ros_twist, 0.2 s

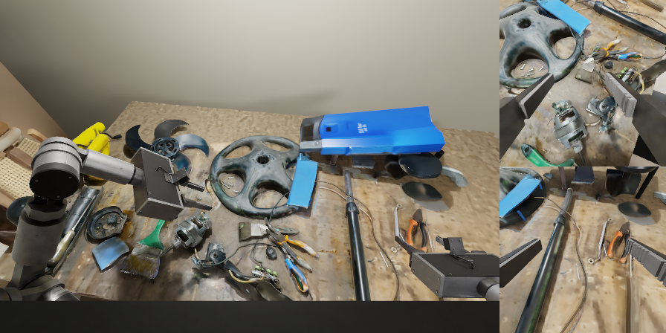R 395 -411 173, 77 -3 -63, -2 -100 2, 92. L 485 123 227, 22 -62 -75, -92 -39 5, 58. Base. Camera 144 1 731, 66 1 -75, 0 -100 -1

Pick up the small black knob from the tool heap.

right_twist: {linear: {x: 0.000, y: 0.000, z: 0.000}, angular: {x: 0.00, y: 0.00, z: 0.00}}
right_gripper: {position: 0.092}
left_twist: {linear: {x: -0.013, y: -0.111, z: 0.072}, angular: {x: -0.30, y: -0.23, z: -0.58}}
left_gripper: {position: 0.058}
cmd_vel: {linear: {x: 0.000, y: 0.000}, angular: {z: 0.00}}
